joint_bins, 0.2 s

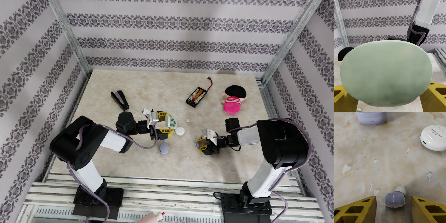R joints 7 103 33 -1 -58 -68, 254 -133 18, 7 85 -52, 100 -8 -1, 34. L joints -24 98 27 76 54 -3, 265 19 188, 16 -99 4, -99 -17 -2, 58. Camera -122 17 837, 57 2 -82, 5 -100 1

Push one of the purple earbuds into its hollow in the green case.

128 128 128 127 129 127 94 128 128 128 128 128 128 139
